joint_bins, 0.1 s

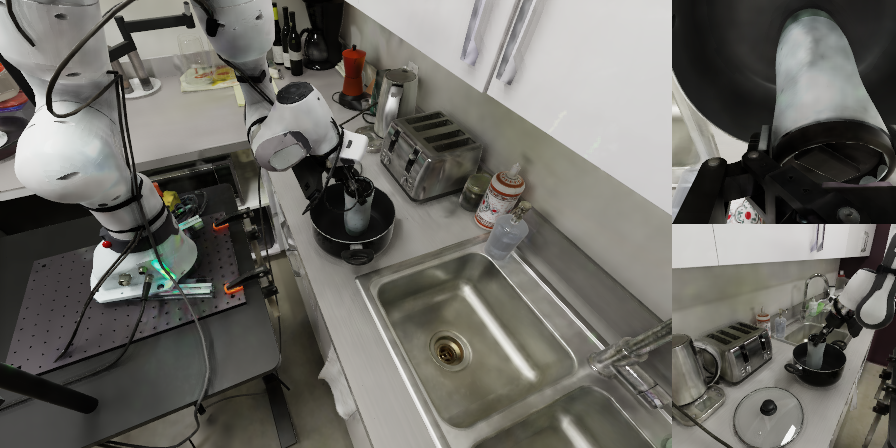R joints -6 18 6 -156 4 200 -3, 496 0 165, 43 1 -90, 2 100 2, 80. Camera 204 -548 733, 26 61 -75, 92 -39 0

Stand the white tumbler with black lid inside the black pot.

128 129 128 128 128 129 128 118
